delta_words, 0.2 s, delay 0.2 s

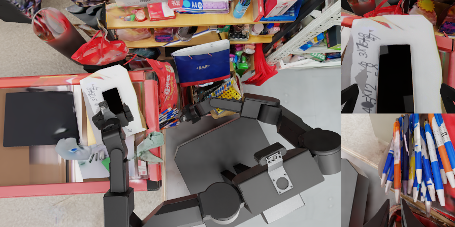R 67 1385 91, -57 78 -24, -47 -8 88, 14. L -233 1029 102, -19 72 67, 95 -4 31, 99. Camera 1654, 0 100 8, 100 0 0

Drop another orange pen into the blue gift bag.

R left 4 down 13 away 1 tipaway 1 ccw 1 tipright 1 close 1 L right 0 tipaway 0 open 1
